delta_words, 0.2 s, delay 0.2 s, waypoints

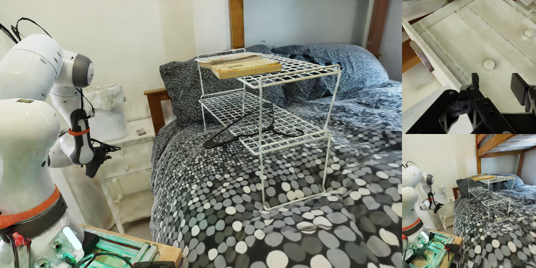R -562 578 1104, 39 45 80, -62 77 -13, 45. Camera 490, -5 43 90, 99 12 0

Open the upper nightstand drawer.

R left 3 down 7 away 1 ccw 1 tipleft 1
